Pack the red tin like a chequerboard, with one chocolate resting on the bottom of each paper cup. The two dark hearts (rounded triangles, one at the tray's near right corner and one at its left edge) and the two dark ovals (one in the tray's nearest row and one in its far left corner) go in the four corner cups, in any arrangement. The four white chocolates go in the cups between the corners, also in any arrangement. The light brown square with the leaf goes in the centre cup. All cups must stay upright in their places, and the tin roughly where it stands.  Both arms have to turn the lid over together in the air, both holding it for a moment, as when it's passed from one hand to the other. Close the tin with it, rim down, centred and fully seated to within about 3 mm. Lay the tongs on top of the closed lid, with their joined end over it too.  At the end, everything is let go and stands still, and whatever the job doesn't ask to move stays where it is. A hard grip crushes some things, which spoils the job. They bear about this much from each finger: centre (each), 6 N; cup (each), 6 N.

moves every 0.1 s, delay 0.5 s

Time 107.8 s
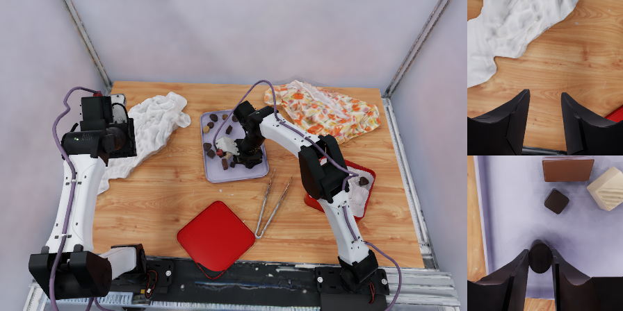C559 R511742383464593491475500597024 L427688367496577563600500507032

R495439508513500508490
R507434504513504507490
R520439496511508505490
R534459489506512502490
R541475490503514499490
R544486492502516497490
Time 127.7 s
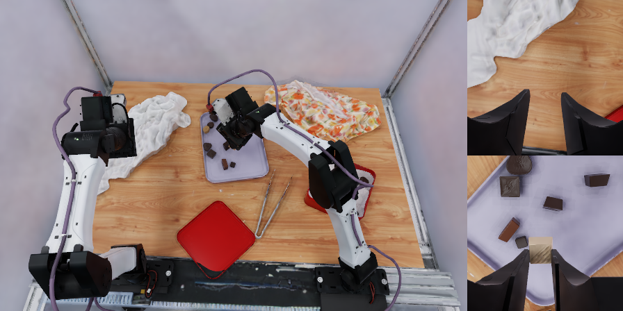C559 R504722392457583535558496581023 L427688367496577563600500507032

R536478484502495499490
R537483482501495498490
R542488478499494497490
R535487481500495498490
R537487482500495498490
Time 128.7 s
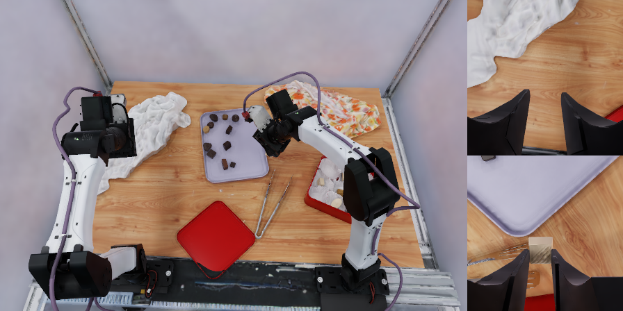C559 R532720384464588531556494582023 L427688367496577563600500507032

R542494474498493497490
R535493477498494498490
R535492478498494498490
R534493477498493497490
R539496473497493497490
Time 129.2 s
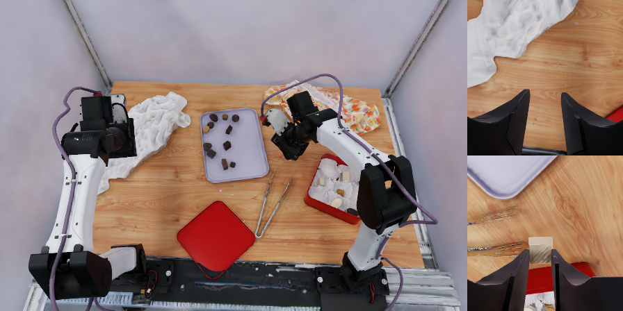C559 R545719378467590529554493584023 L427688367496577563600500507032

R533495475497494498490
R534495476498494498490
R534495476498493498490
R539497472497493497490
R532496475497494498490
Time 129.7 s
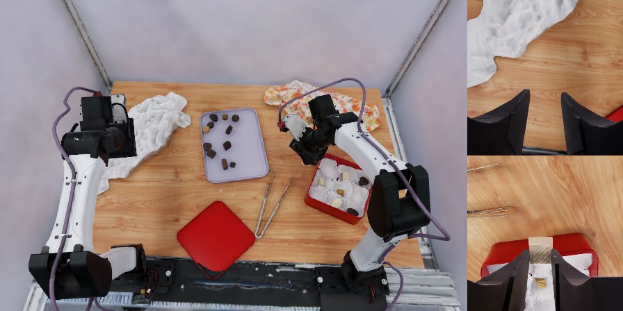C559 R561719373471592526553493585023 L427688367496577563600500507032

R531496475497493498490
R532496474497493497490
R537498472496493497490
R531497474497494498490
R530502475497493497490
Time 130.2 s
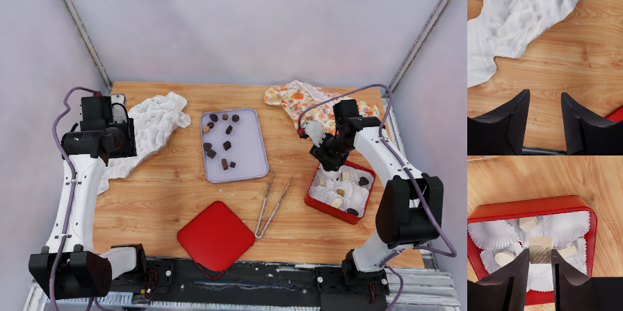C559 R576719368475594524552492585023 L427688367496577563600500507032

R527506475497492497490
R528509475496493497490
R526507478497494497490
R517509482498494498490
R509511486498494499490
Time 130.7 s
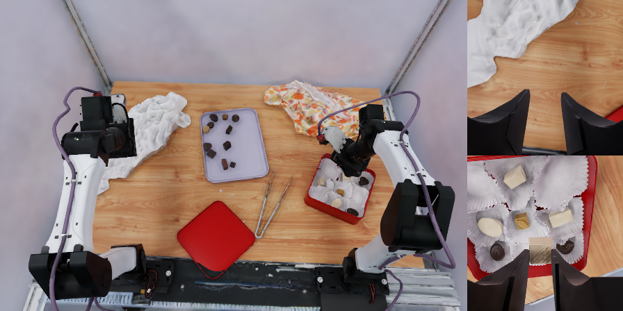C559 R590719363479595521551492586023 L427688367496577563600500507032

R503512488498495499490
R503510492500496499490
R503510494
R503510494
R503509494
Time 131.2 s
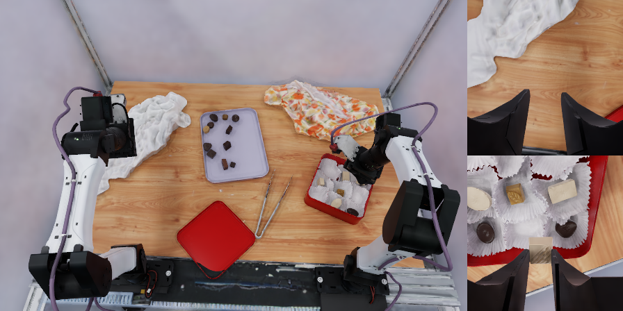C559 R599724357480596517547494588023 L427688367496577563600500507032

R503510494
R502508494
R502506494
R501504494
R500504493
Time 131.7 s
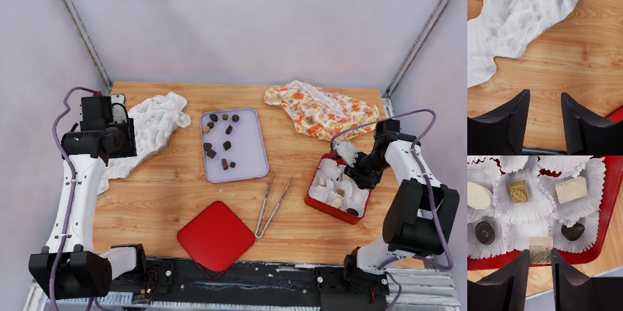C559 R599727356480596518546493589023 L427688367496577563600500507032

R500504492498498501490
R500503492497498501490
R499502493
R498501495
R498501496
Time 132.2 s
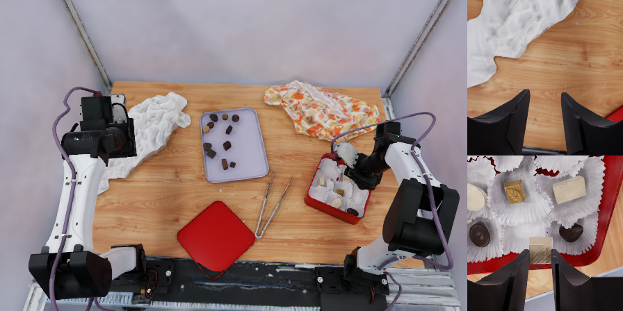C559 R600728357481596519546492589023 L427688367496577563600500507032

R498501496
R498501497
R498501497
R498501498
hold
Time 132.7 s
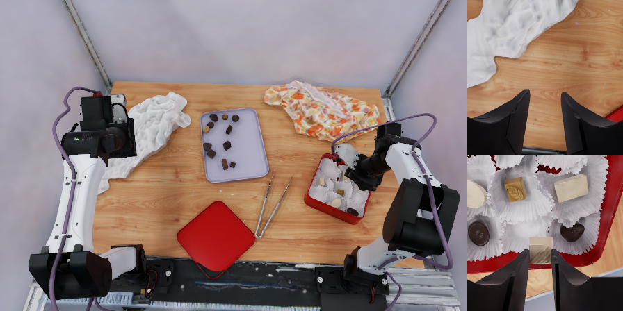C559 R601729356481596518544492589023 L427688367496577563600500507032

hold
hold
hold
R499508498497500501490
R498515496494501502490
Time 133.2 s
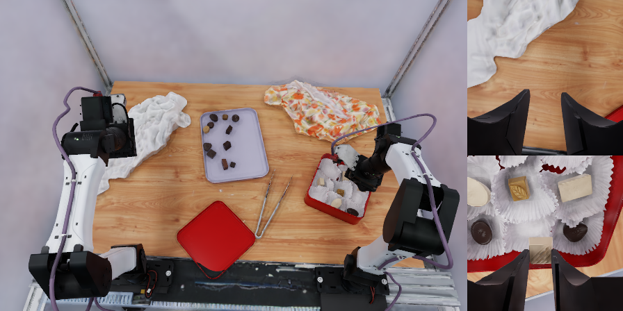C559 R601729355480597517544493590023 L427688367496577563600500507032

R498517496493501502490
R498516496494501502490
R499512497496500501490
R499509498497500501490
R499508499497500501490
R500508500497501501490
R500507500497501501490
R500506501
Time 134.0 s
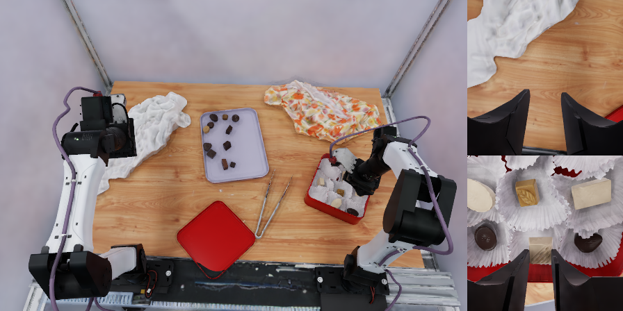C559 R600735353478597508544502590023 L427688367496577563600500507032

R500504501499500500490
R500503502499500500490
R500501503
R501501503
R501499503
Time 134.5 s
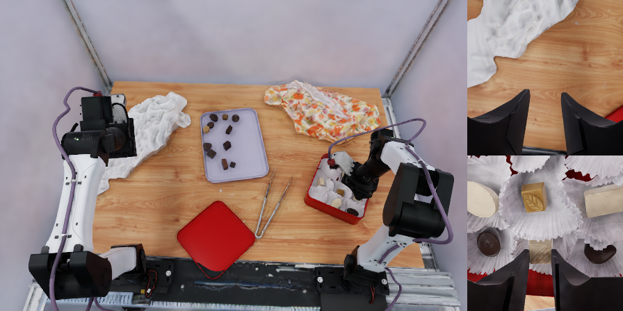C559 R599739351476597503544508589023 L427688367496577563600500507032

R501498504
R501498504
R501498504
R501498504
R501498504
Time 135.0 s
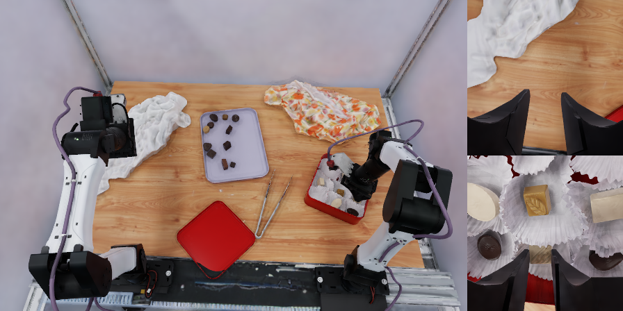C559 R599740351476597501544510589023 L427688367496577563600500507032

R501498504
R502498504
R502498504
R501498503
R500499502
hold
hold
R501500500501501500514
R501500500501501500506
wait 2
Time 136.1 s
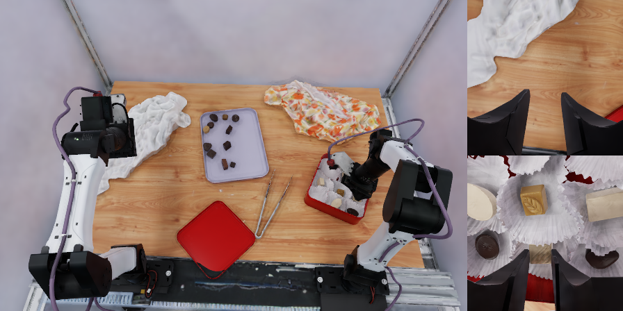C559 R599740352476597501544510589023 L427688367496577563600500507032

hold
hold
hold
R500487503505500499500
R501474506511500497500
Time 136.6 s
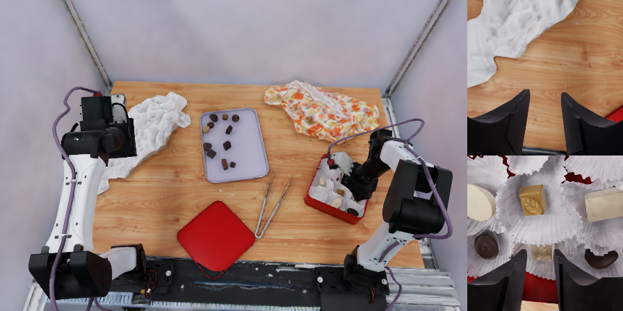C559 R600740352476597502544509589029 L427688367496577563600500507032

R500454509514500497500
R499439510514500497500
R486448512510501498509
R475460516507502499509
R466476514504503500507
R462487515504504501500
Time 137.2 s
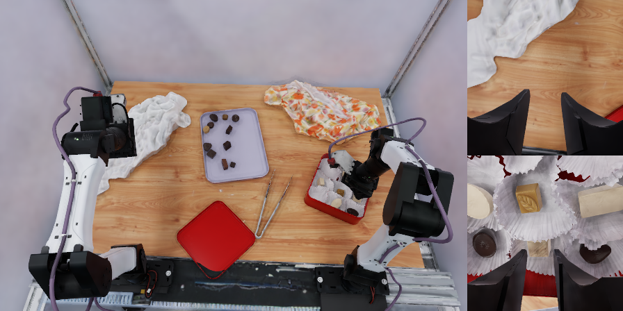C559 R600734354478597510545501590029 L427688367496577563600500507032

R464491520506506500500
R464493525508507500500
R475493525509507499500
R476494528510507499500
R474495531511508500500
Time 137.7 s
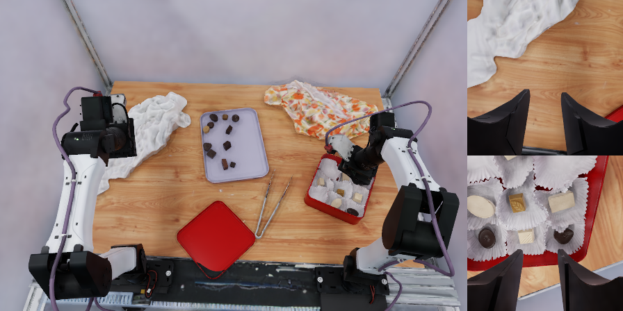C559 R592721360479596521545490589037 L427688367496577563600500507032

R466497535512507500500
R473498531510505500500
R473499533510506501500
R473498535511507502500
R465496540513507502500
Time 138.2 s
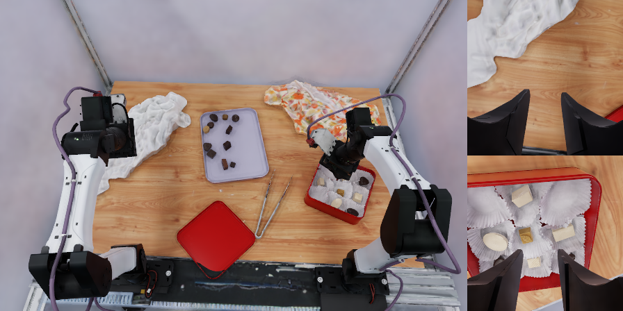C559 R579720366479594528549486586037 L427688367496577563600500507032

R470496534511505502500
R470495535512506503500
R469496537512506504500
R463496540513506504500
R469496535512505503500
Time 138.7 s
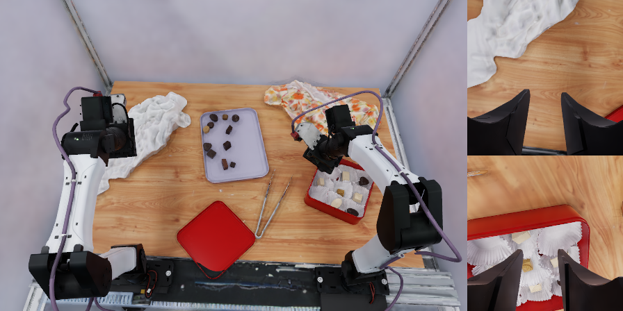C559 R567721373478591535553481583037 L427688367496577563600500507032

R468495535512505504500
R468494537513505506500
R461494542514505507500
R467495535512504506500
R466494535512504507500
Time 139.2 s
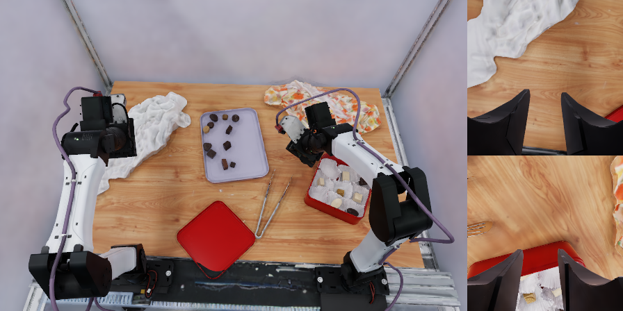C559 R555723382476587543557477579037 L427688367496577563600500507032

R464493536513505508500
R458492541514505509500
R464492535512504507500
R464493535512504508500
R464491536512504509500
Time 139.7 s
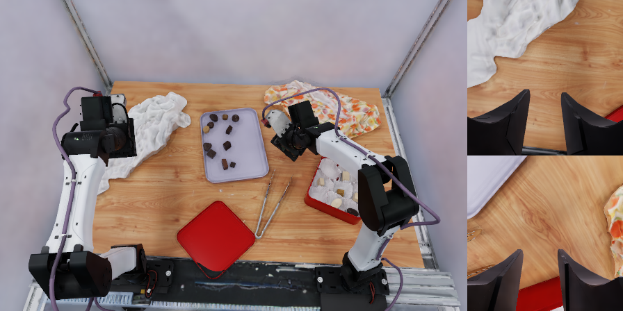C559 R545725389472582549560475576037 L427688367496577563600500507032

R458491541514504511500
R464491534512503509500
R463492533512503510500
R461490534512503511500
R455489540513503513500
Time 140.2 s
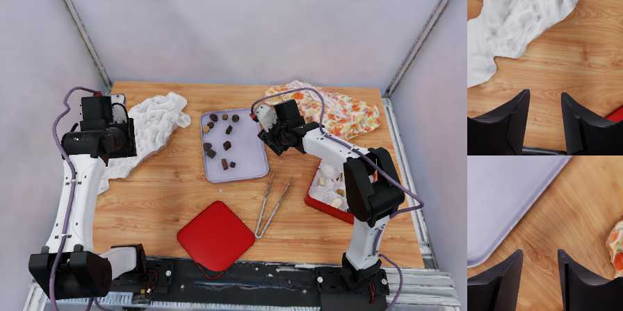C559 R533726398467576556565475572037 L427688367496577563600500507032

R462490533511503511500
R461491531510502512500
R460490532510502513500
R454488538511502515500
R461489530510501513500
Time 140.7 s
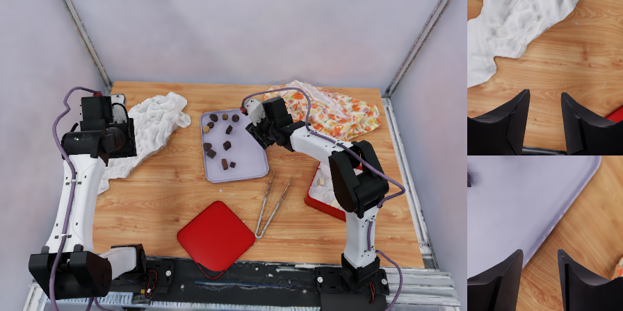C559 R521728407461568562569476569037 L427688367496577563600500507032

R459491527509500513500
R457490527509500514500
R450487534510499517500
R459488527509499514500
R459490525508499515500
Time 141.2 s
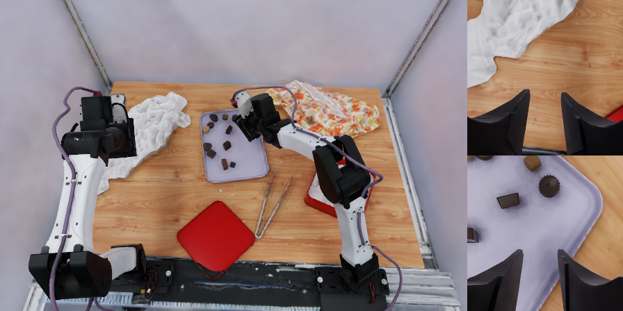C559 R510729417455559567573480566037 L427688367496577563600500507032

R460489524507499515500
R457486527508498516500
R460488523508498514500
R469490515506498511500
R473489512506498510500
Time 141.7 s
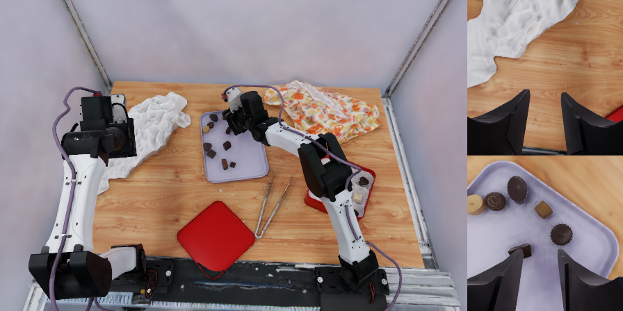C559 R499731425449551569574487565037 L427688367496577563600500507032

R475487512506498509500
R476486513506499509500
R478488511506499508500
R479491508505499507500
R480492508505499507500
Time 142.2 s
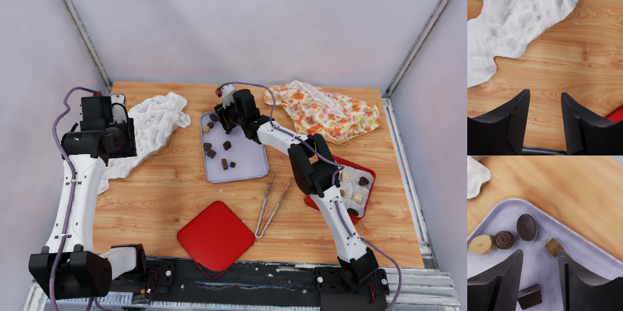C559 R489732432442543569575494566037 L427688367496577563600500507032

R480491508506498507500
R481491508506499507500
R484491506505499506500
R486489505506499505500
R487488504506499504500
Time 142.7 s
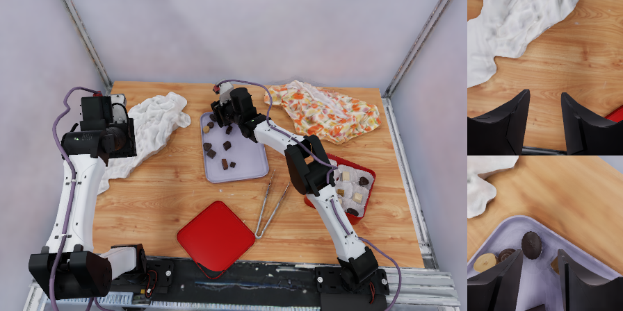C559 R485731435440539570575498566037 L427688367496577563600500507032

R488487504506499504500
R488487504506499504500
R489488504506499504500
R490491503505499503500
R493494502503500502500
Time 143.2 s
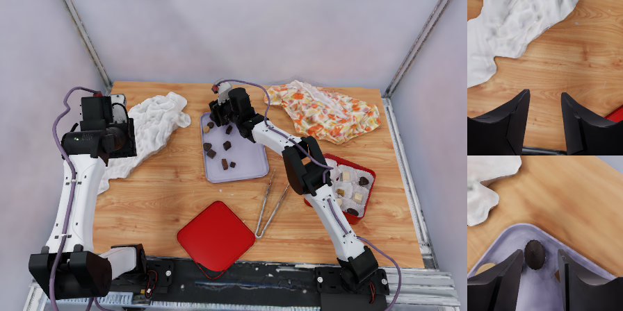C559 R483732436438537569575500566037 L427688367496577563600500507032

R497496502
R500498501
R503499502
R503500501
R503501501
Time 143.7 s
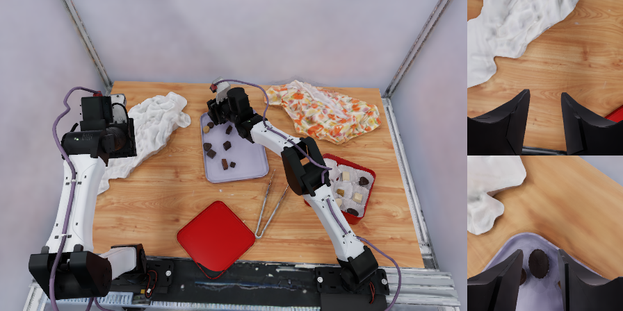C559 R480730437437532570574499567037 L427688367496577563600500507032

R503501501
R503501501
R502501501
R502501500
R502501500
R502501500
R502501500
R502501500
R502501500
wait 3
R500502501
R499503501
R498503501
R499503502
R499502502
R498502502
R498502502
R498503501
R499504501
R500505499
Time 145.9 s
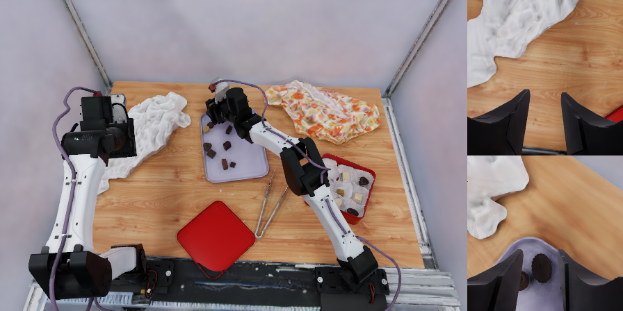C559 R479729437436531571574499567037 L427688367496577563600500507032

R500503500
hold
hold
R500505499
R500511499499500499500
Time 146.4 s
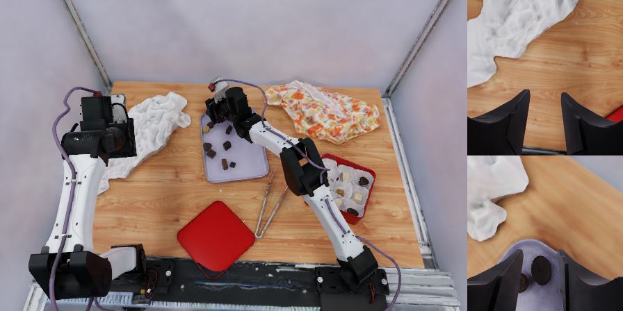C559 R479729437437532571574499567037 L427688367496577563600500507032

R500513499
R500515499
R500514499499500499500
R500510499
R500506499500499500500
R500506499500499500500
R500507499499499499500
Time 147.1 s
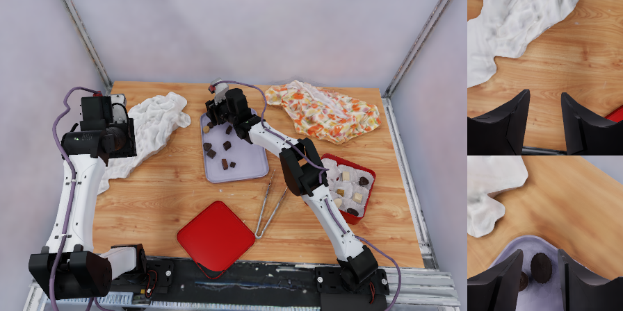C559 R479733437437534570574499567037 L427688367496577563600500507032

R500508499
R500508499
R500505499
hold
hold
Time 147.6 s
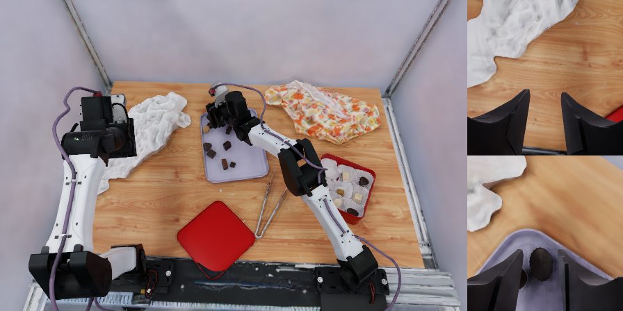C559 R479736437437535570574500567037 L427688367496577563600500507032

hold
R499499499501499500478
R500500500501500500478
R500500500501500500484
R500500500501500500491
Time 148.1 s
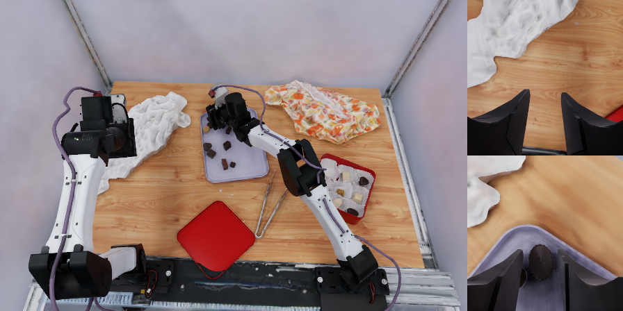C559 R480738437438536569574500567037 L427688367496577563600500507032

R500500500501500500491
R500500500500500500491
R499486501502500501490
R499473501504500503490
R498455502506500504490
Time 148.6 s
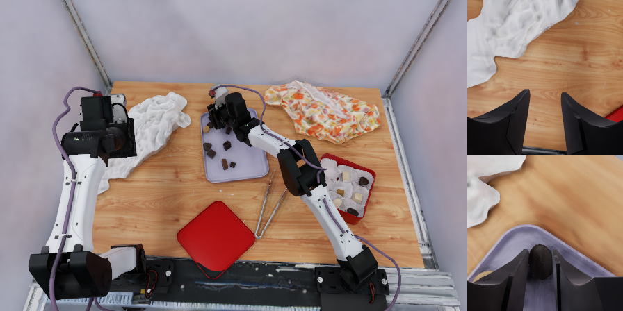C559 R480738437438536569574500567025 L427688367496577563600500507032

R498438503508500506490
R508428494509497505490
R518419484510495504490
R517426486510495504490
R518432485511493504490
R523446484510492502490
R532468473506490498490
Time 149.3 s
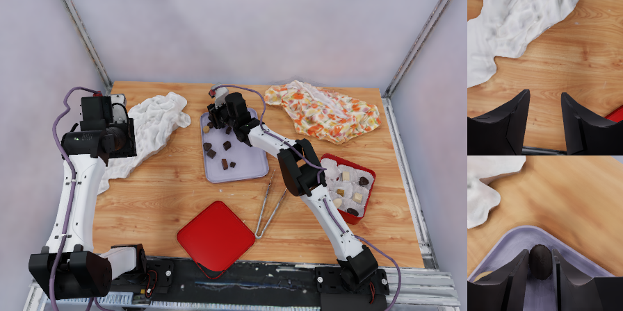C559 R480736436437535570574500567025 L427688367496577563600500507032

R527472477505491498490
R525466478507490500490
R524462476508489500490
R529465470507488499490
R523465476507490500490
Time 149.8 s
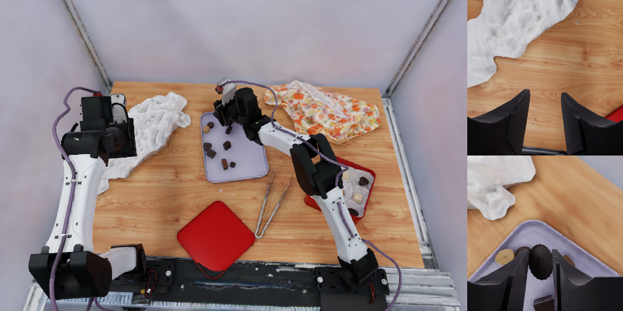C559 R488724427433534566570497572025 L427688367496577563600500507032

R524465477508490500490
R525470475508489499490
R530477468506488498490
R525476474506489498490
R525476474506489499490
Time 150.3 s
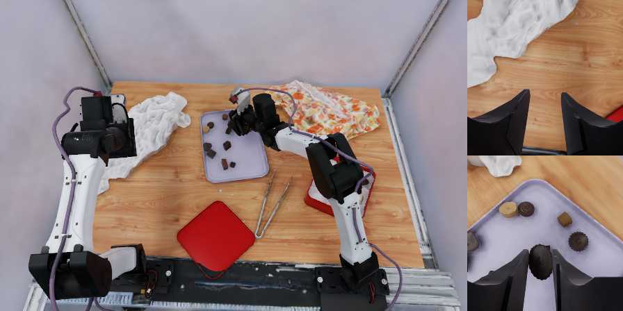C559 R500723417430538560563495577025 L427688367496577563600500507032

R526478471505488498490
R531485464503488497490
R526486470502489497490
R526487469502489497490
R526490466501488496490
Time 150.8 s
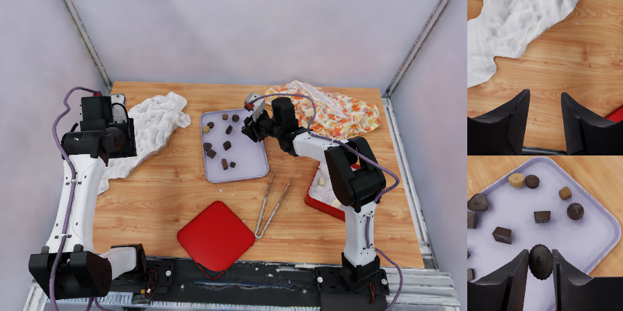C559 R511720409426538555556490582025 L427688367496577563600500507032

R532495459500487495490
R527494465500489496490
R527493464500488497490
R526495462499487496490
R531499456498486496490
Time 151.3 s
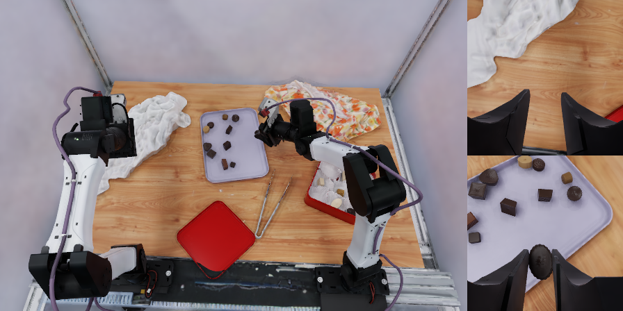C559 R522718399423540549548486587025 L427688367496577563600500507032

R526498462498488497490
R526498459498488497490
R525499457498487497490
R530501453497486496490
R525500458497488497490
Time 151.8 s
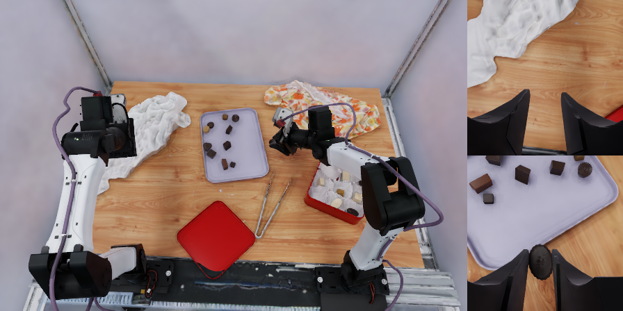C559 R534717389422545543540483590025 L427688367496577563600500507032

R524500457496487498490
R523502452496486498490
R528502449495486498490
R523499454496488499490
R521499453496487500490
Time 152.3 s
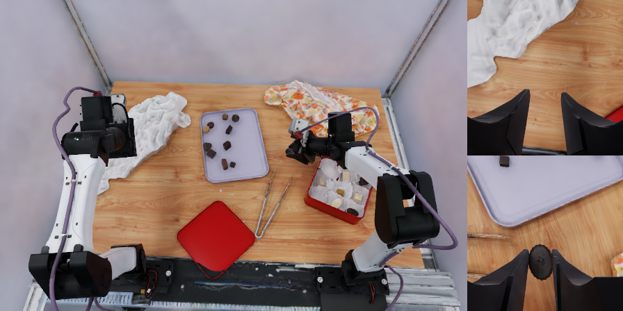C559 R547717380422550537531479593025 L427688367496577563600500507032

R518500453496486500490
R518500454496487500490
R516497458496488501490
R507494467497490503490
R499497473497492504490
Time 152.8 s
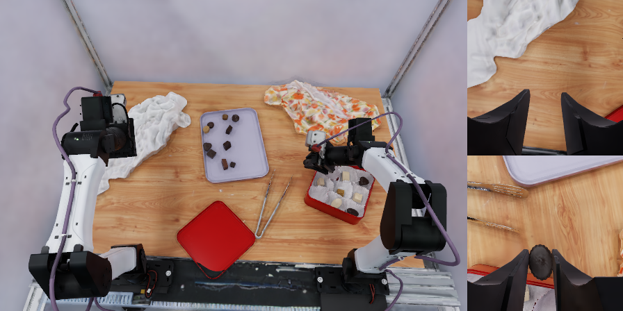C559 R559719370423556530521478595025 L427688367496577563600500507032

R495501480497494505490
R493504483496496505490
R493507482495498505490
R493510481494499506490
R494510483494499505490
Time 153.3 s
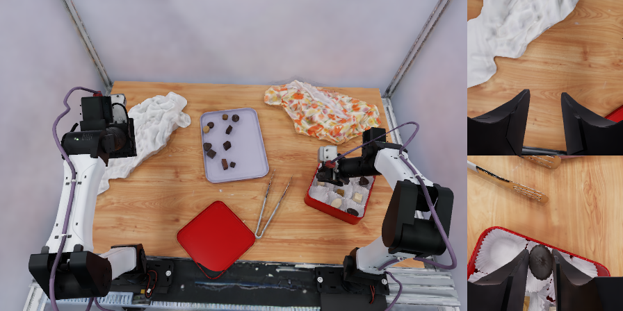C559 R566722360423560521509478597025 L427688367496577563600500507032

R495508486495500505490
R495507488495500505490
R495506488495500505490
R495504488495500505490
R495502488495500505490
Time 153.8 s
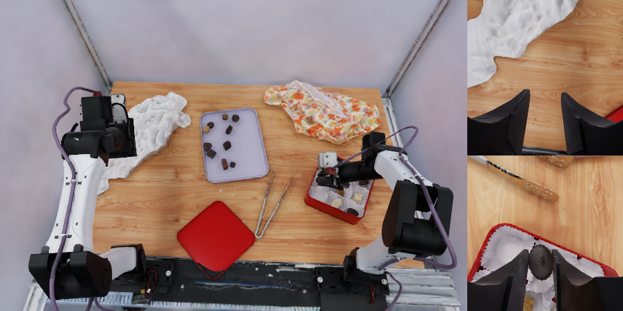C559 R566725358422560519506477597025 L427688367496577563600500507032

R494500488495500505490
R494500488495500505490
R494499488494500505490
R494499489495500505490
R495497491496500505490
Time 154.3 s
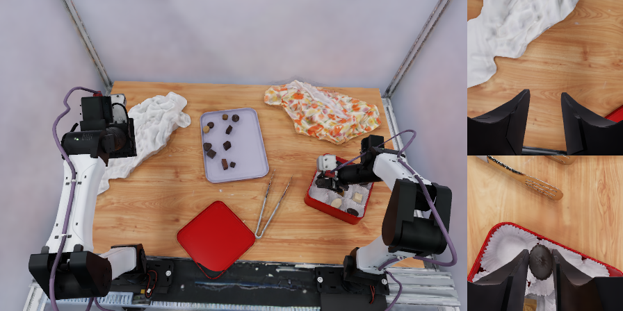C559 R566727358423560520506476597025 L427688367496577563600500507032

R496498493496500504490
R497499495497499503490
R498499497
hold
R501499502
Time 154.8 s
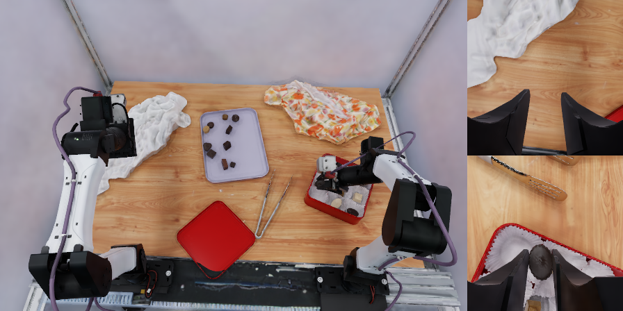C559 R565727356421559518506478597025 L427688367496577563600500507032

R501498503
R501499504
R501499504
R501499504
R501499504
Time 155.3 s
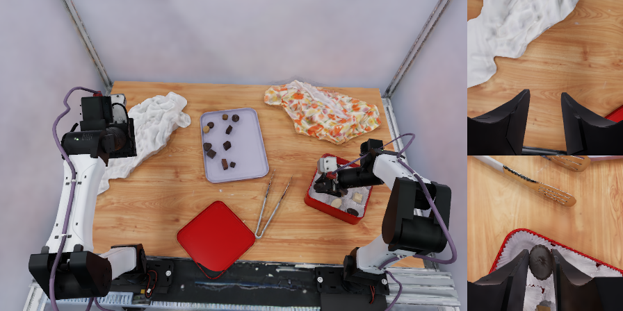C559 R564727354419557516506482598025 L427688367496577563600500507032

R501498503
R501499502
hold
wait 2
R500508499497501500490
R500515497493501501490
